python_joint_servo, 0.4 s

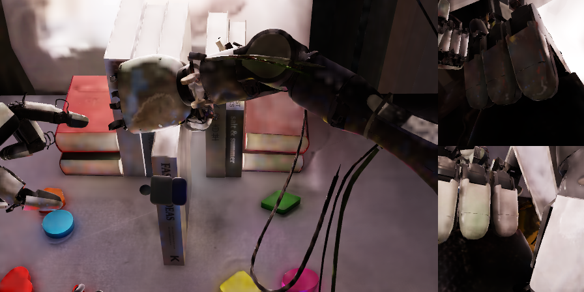R joints 5 -69 66 -137 40 22, 486 -17 241, 17 0 -99, -3 -100 0, 31, tips 39 101 71, 42 44 77, 25 77 8, 41 75 -4, 54 73 -18. L joints 55 -61 77 2 -75 6, 450 130 197, -23 -97 -5, 87 -23 45, 96, tips 30 -133 79, 29 -9 84, 24 -73 13, 39 -71 1, 53 -71 -12. Camera -119 -83 796, 71 0 -71, 0 -100 0
right.servo_j([0.088, -1.199, 1.147, -2.395, 0.703, 0.379])
right.gripper.move(0.031)
right.move_thumb(0.039, 0.101, 0.071)
right.move_index(0.042, 0.044, 0.077)
right.move_middle(0.025, 0.077, 0.008)
right.move_ring(0.041, 0.075, -0.004)
right.move_little(0.054, 0.073, -0.018)
left.servo_j([0.955, -1.069, 1.352, 0.039, -1.313, 0.111])
left.gripper.move(0.096)
left.move_thumb(0.030, -0.133, 0.079)
left.move_index(0.029, -0.009, 0.084)
left.move_middle(0.024, -0.073, 0.013)
left.move_ring(0.039, -0.071, 0.001)
left.move_little(0.053, -0.071, -0.012)

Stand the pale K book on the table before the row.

right.servo_j([0.067, -1.264, 1.151, -2.431, 0.646, 0.417])
right.gripper.move(0.000)
